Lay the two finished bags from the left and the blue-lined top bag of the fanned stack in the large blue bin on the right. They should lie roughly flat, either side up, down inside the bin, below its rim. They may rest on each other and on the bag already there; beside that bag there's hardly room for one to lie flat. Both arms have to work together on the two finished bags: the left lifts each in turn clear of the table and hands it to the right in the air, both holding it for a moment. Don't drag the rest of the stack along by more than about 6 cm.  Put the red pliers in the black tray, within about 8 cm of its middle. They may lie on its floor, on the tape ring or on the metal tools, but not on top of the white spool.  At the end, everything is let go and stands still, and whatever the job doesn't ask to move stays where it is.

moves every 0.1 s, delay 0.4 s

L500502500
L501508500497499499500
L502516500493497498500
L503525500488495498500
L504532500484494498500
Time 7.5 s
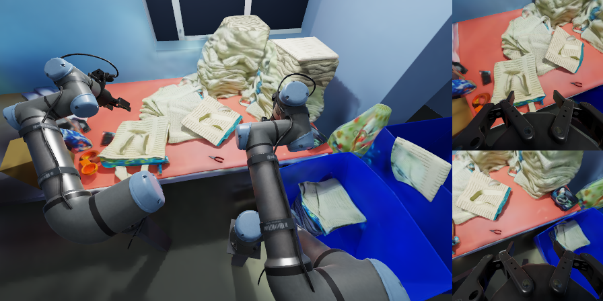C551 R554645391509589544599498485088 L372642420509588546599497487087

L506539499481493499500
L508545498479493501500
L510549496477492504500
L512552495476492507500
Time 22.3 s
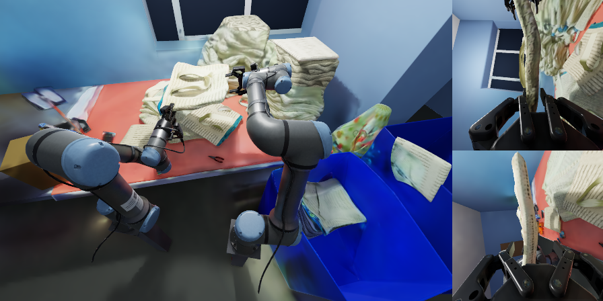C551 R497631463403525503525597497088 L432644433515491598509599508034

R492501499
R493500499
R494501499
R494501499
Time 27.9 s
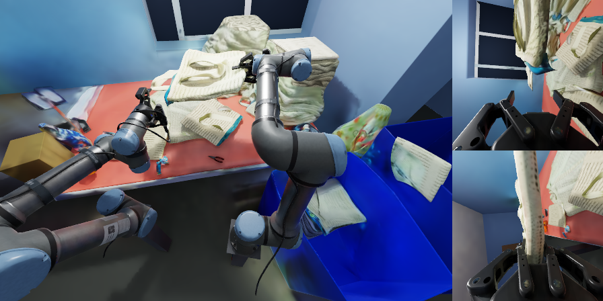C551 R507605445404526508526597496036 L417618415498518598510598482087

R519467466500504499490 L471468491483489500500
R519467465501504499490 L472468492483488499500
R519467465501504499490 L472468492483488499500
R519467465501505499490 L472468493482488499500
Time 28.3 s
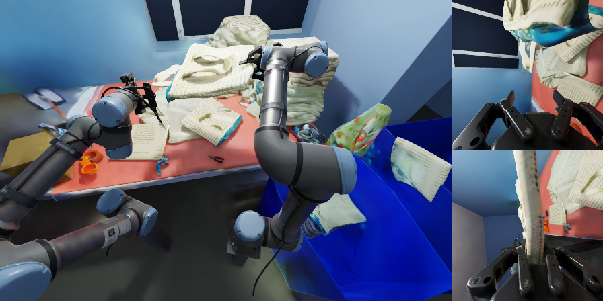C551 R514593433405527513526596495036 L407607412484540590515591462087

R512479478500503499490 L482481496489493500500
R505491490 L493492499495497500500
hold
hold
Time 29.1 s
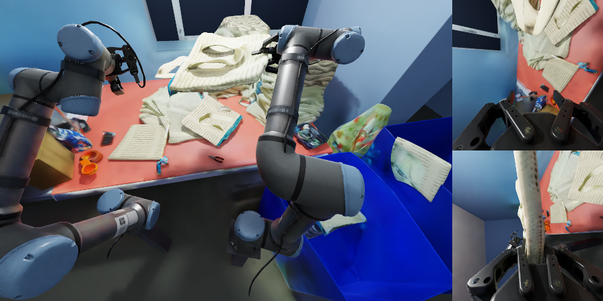C551 R523577417406528520527596494036 L393591408469564570526577441087

R537521504500507499490
R558532505500511498490
R575542501500513497490
R590552494499516497490
R602559483499518497490
R610565470499519497490
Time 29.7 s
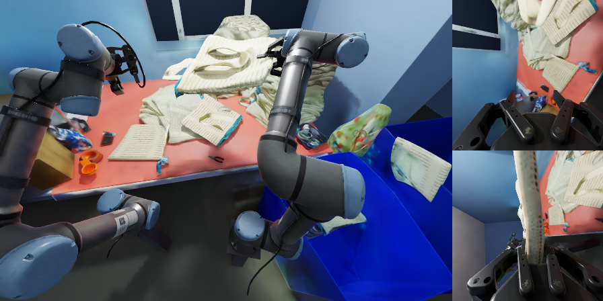C551 R531582418408529525528596492036 L393591408469564570526577441087

R613569456499520497490
R611573440498521498490
R604574425498521498490
R594574412498521499490
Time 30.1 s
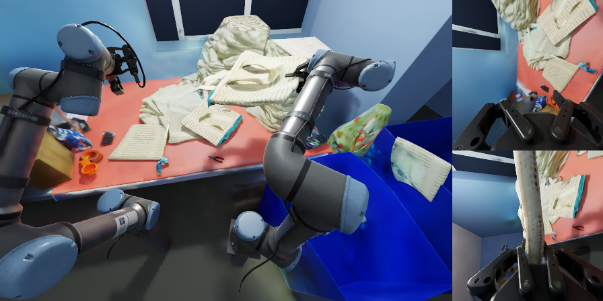C551 R564601415416532543529595486036 L393591408469564570526577441087

R581572403498520499490
R566570398498520500490
R551565398499519499490
R536559402500517500490
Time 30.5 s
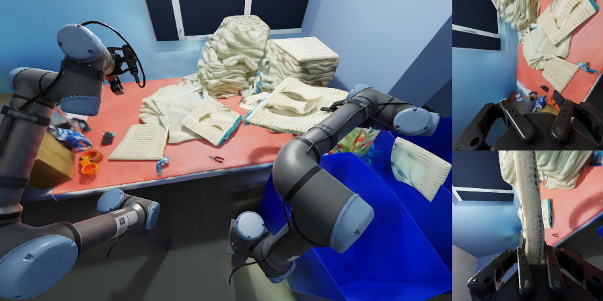C551 R604627392431536563527593476036 L393591408469564570526577441087

R523552409500515500490
R512545421500513501490
R505536435500511500490
R501526452500508500490
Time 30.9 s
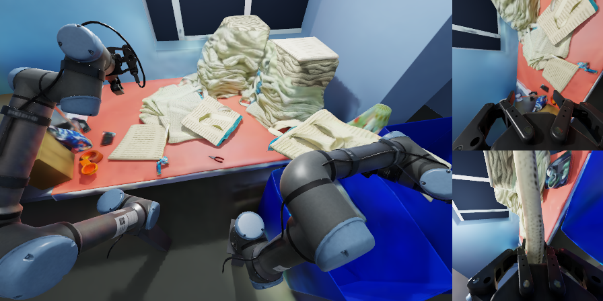C551 R628652356449538577521593469036 L393591408469564570526577441087

R500516471500505500490
R499508487
R500503497
hold
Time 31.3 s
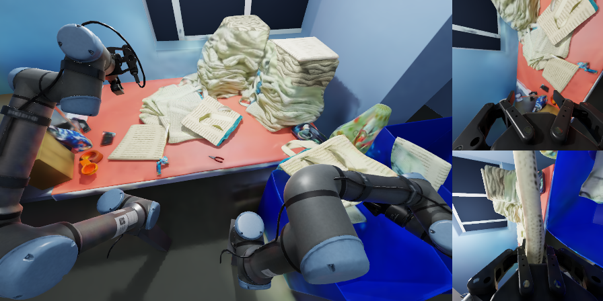C551 R633667329462538584516593466036 L393591408469564570526577441087

hold
hold
R504504500
R516513501
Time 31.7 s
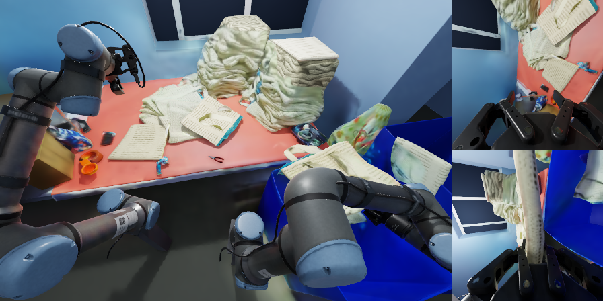C551 R633670324464538586515593465036 L393591408469564570526577441087

R533526502
R550541505
R562556507
R569571510
R572586511
R569599513
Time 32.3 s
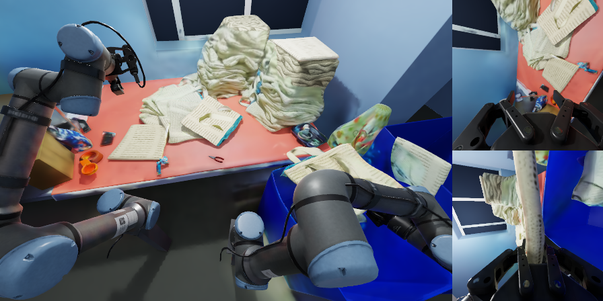C551 R641677324464538586514593465036 L393591408469564570526577441087

R563609514
R554614515
R544615515
R533610514
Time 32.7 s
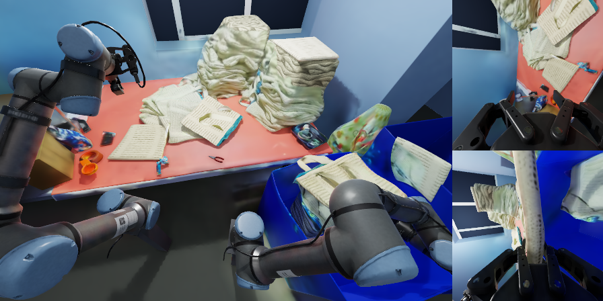C551 R665704328464538586515593465036 L393591408469564570526577441087

R522602513
R514587511
R507566509
R504541505
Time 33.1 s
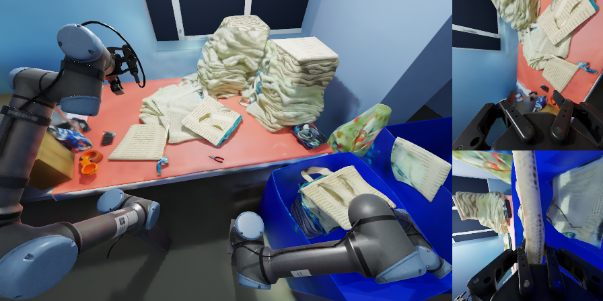C551 R684745333464538586515593465036 L393591408469564570526577441087

R502517503
R501504501
hold
hold
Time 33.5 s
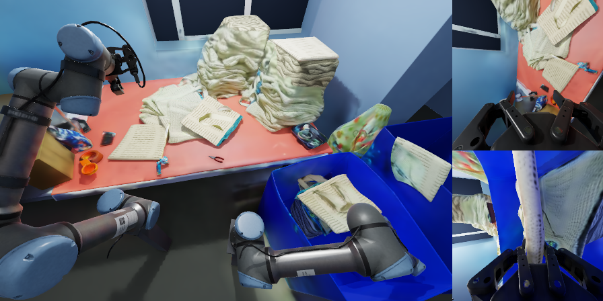C551 R689775337464538586514593465036 L393591408469564570526577441087

hold
R501506500499500500514
R501512500499499500510
R501517500498499499510
R501517500
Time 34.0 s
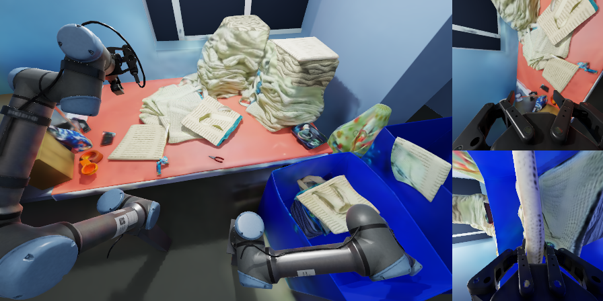C551 R689778337464537586514593465036 L393591408469564570526577441087

R501517500498500499500
R500518500
R501517500498500499500
R501516500
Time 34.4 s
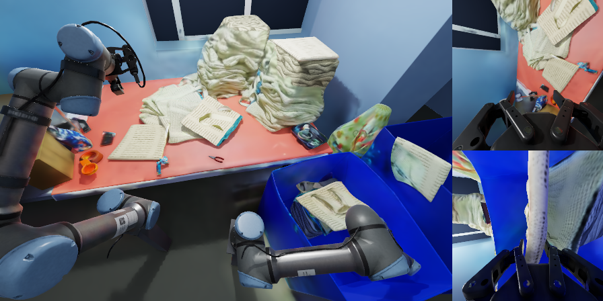C551 R690782337464539585515592464047 L393591408469564570526577441087

R501516500497500499533
R501517500498500500533
R501517500497500500531
R500518499498500500517
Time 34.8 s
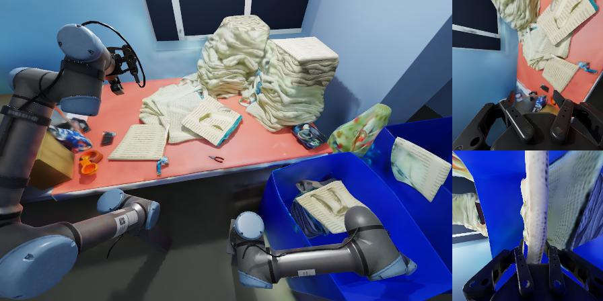C551 R690788337465541584516591463046 L393591408469564570526577441087

R500517499498500499505
R501518500498500499500
R501517500
R501517500498500499500
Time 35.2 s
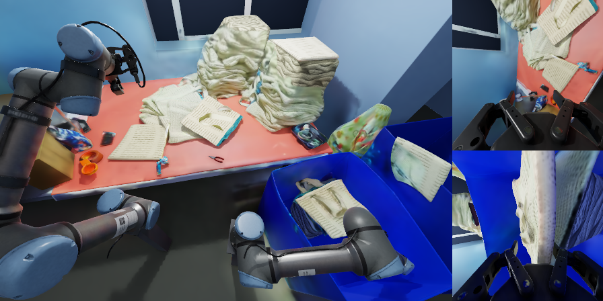C551 R691793337465543583517590460076 L393591408469564570526577441087

R502512494497499499508
R505507489495499498508
R506503484494500498508
R506503483495501498500
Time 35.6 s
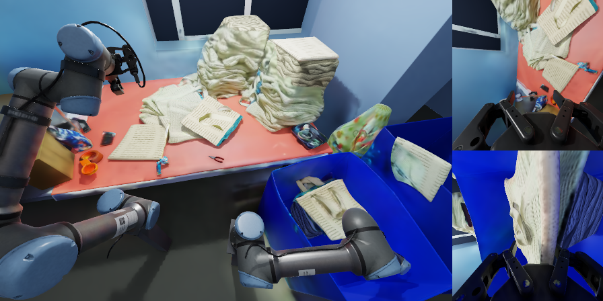C551 R691799337466546582518589458079 L393591408469564570526577441087

R507501483495500498500
R507501484495500498500
R507501484494500498500
R507500485495500498500
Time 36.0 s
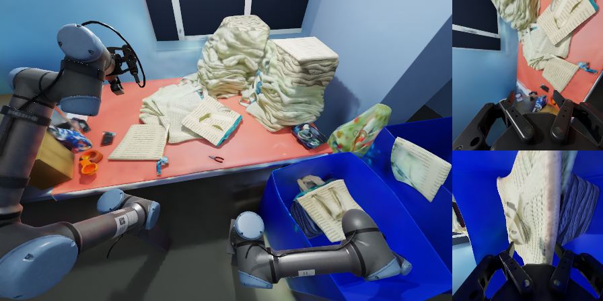C551 R693802333466551579520586453087 L393591408469564570526577441087

R509484479490500495500
R513468473484500493500
R512448474482500492500
R509442480485500494500
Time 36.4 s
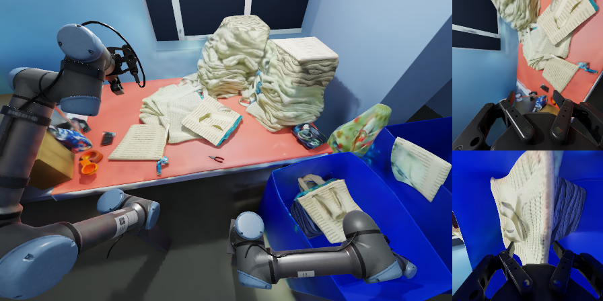C551 R695803328467557576522582448087 L393591408469564570526577441087

R499444492493500497500
R493452497
R486452501
R485446500
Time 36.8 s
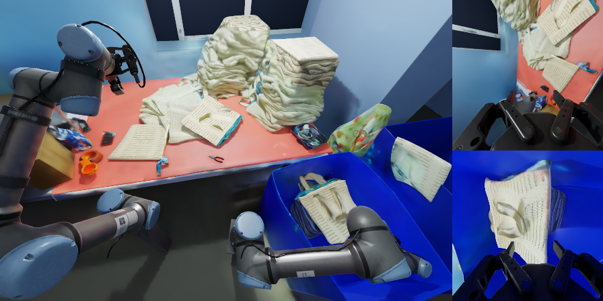C551 R699791319472572564528570434087 L393591408469564570526577441087

R485441501
R484442501501500500500
R484442501
R484442500502500500500
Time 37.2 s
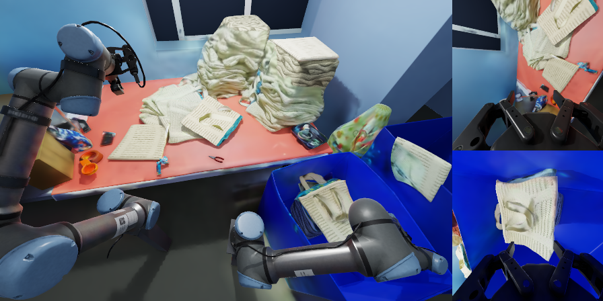C551 R696773318474575561529567431087 L393591408469564570526577441087

R484442500
R484442500
R484442500501500501500
R484442500
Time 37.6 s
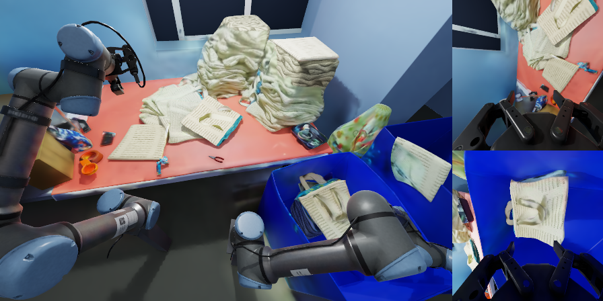C551 R690752318473574562529567432087 L393591408469564570526577441087

R484442500
R484442500
R485448500501500500500
R486454500
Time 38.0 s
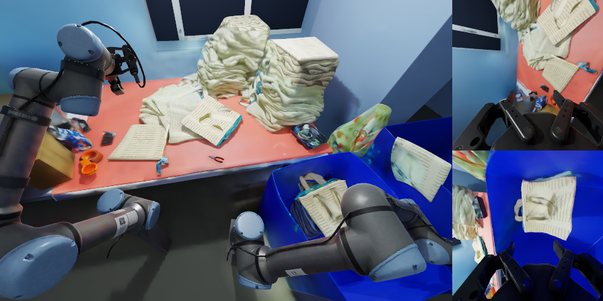C551 R684731318473573563528569433087 L393591408469564570526577441087

R492473500
R498487499
hold
hold
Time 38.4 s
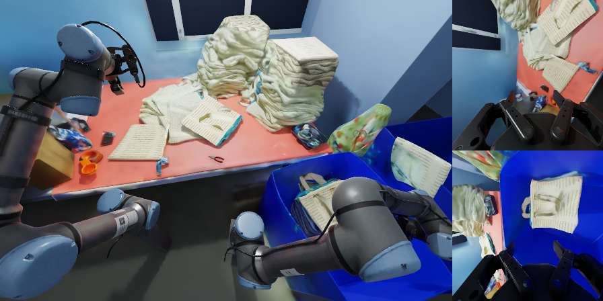C551 R679711319473572564528569434087 L393591408469564570526577441087

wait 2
L500503503500499500500
L500509510499497499500
L501520521498494498500
L502532532496490497500
L503544541495487498500
L503554546495485498500
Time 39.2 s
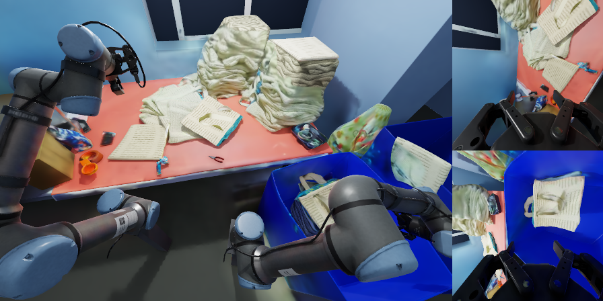C551 R678706319473572564528569434087 L393592408468564570526577441087

L503564549495483498500
L503573550496480499500
L504582550496479500500
L504589546498478502500
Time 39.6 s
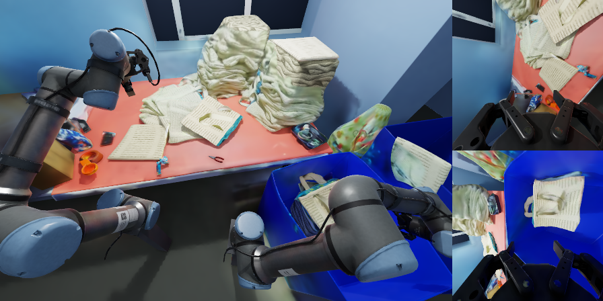C551 R678706319473572564528569434087 L394604420462568562536573442087

L503595541499478504500
L502599534500479506500
L500600527501480507500
L498599519502481508500
